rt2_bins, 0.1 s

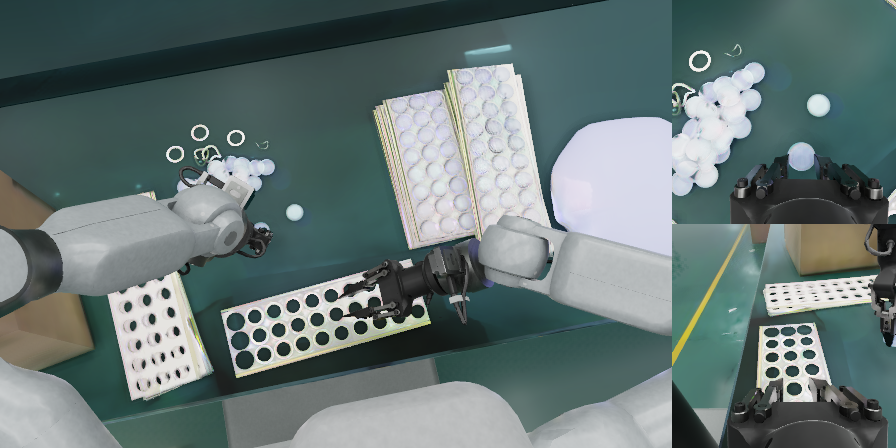R 274 -49 95, -3 78 -62, 100 3 -1, 31. L 439 73 50, 20 -19 -96, -66 -75 1, 30. Camera 116 -1 1208, 26 -5 -96, -19 -98 0

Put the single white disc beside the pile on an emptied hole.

0 128 128 128 128 128 128 166 117 133 128 128 128 137 200
